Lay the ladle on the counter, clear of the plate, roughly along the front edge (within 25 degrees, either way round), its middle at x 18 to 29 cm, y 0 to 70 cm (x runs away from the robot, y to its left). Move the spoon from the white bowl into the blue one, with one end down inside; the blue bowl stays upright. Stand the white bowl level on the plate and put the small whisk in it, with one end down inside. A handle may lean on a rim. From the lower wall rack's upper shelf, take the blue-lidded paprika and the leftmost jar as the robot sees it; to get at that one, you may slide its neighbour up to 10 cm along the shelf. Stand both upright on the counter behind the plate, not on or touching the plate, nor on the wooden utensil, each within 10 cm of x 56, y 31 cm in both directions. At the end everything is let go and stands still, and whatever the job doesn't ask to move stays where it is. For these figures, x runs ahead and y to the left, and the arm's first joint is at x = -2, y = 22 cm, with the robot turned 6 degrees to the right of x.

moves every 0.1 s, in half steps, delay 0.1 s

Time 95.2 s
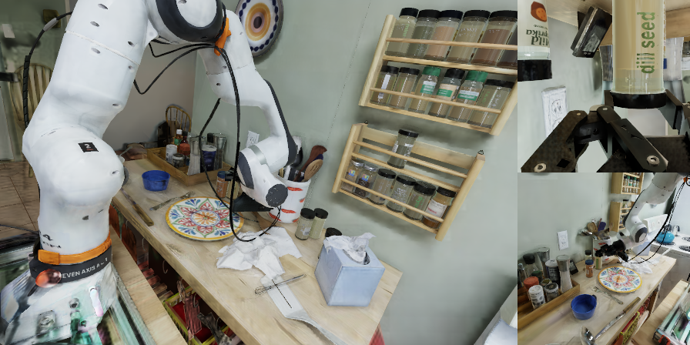C522 R494598480463525589407496463050e458483387

R500528518498502490490
R500526512498502490490
R500528508498502488490
R500528508500502488490
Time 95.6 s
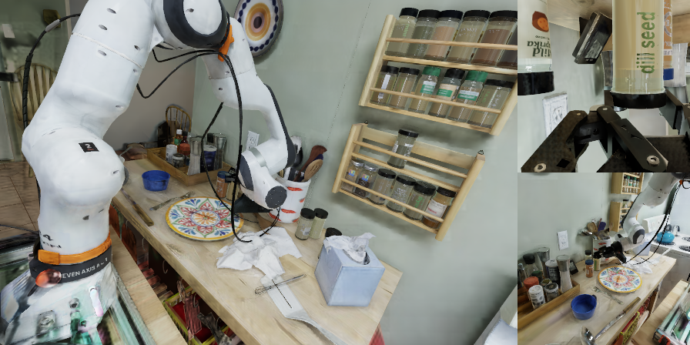C522 R494601482463526589407495463050e460485389

R500528508500502488490
R498528508500502490490
R498520508500502490490
R498514508500502490490
